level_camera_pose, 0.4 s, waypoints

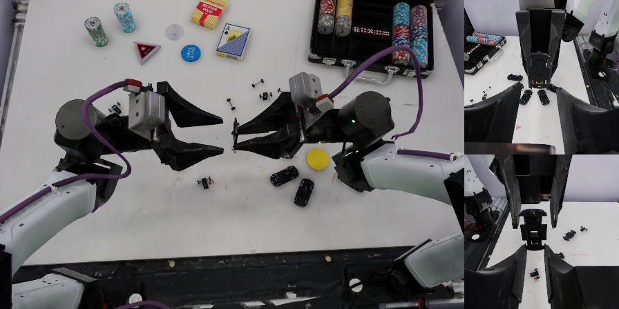R 15 590 270, -99 -13 -9, -9 -1 100, 26. L -29 568 266, 99 -8 8, 8 1 -100, 47. Camera 803, 0 93 37, 100 0 0
R504647317401487491491499600026 L493642316599492508508501400047

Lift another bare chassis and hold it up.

R505649317401487491491500600015 L493642317599492509509500400047
